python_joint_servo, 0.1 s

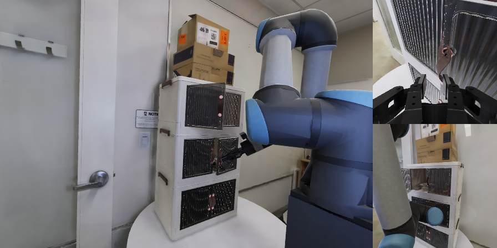R joints -237 -54 135 -151 -35 -114, 477 -117 415, 59 61 -53, 72 -70 -1, 26. Camera -107 452 626, 87 -49 -4, -49 -87 5
arm.servo_j([-4.139, -0.945, 2.354, -2.633, -0.603, -1.982])
arm.gripper.move(0.026)

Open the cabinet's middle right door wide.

arm.servo_j([-4.256, -1.015, 2.294, -2.204, -0.731, -2.361])
